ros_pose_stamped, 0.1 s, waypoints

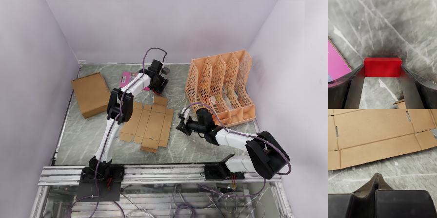R 231 -75 60, 38 79 -48, 90 -43 -1, 0. L 510 35 26, 41 -30 -86, -59 -81 0, 58. Camera -183 45 949, 51 -5 -86, -2 -100 4
right_pose: {position: {x: 0.2313, y: -0.0746, z: 0.0596}, orientation: {x: -0.730, y: -0.457, z: -0.429, w: 0.272}}
right_gripper: {position: 0.0000}
left_pose: {position: {x: 0.5105, y: 0.0349, z: 0.0256}, orientation: {x: 0.918, y: -0.296, z: 0.252, w: 0.084}}
left_gripper: {position: 0.0576}

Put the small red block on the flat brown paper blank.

right_pose: {position: {x: 0.2317, y: -0.0747, z: 0.0598}, orientation: {x: -0.730, y: -0.457, z: -0.429, w: 0.273}}
left_pose: {position: {x: 0.4898, y: 0.0396, z: 0.0833}, orientation: {x: 0.895, y: -0.350, z: 0.257, w: 0.100}}
left_gripper: {position: 0.0432}
